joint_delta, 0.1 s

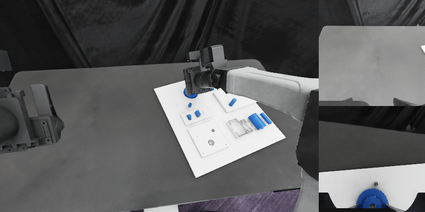R joints 7 126 90 -13 0 0, 531 -187 30, 65 7 -75, 11 -99 0, 47. L joints 0 71 71 -43 1 1, 330 246 232, 73 -1 -68, -3 -100 -1, 74. Camera 157 40 536, 53 -13 -84, -17 -98 4

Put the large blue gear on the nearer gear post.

R500484530456500501500
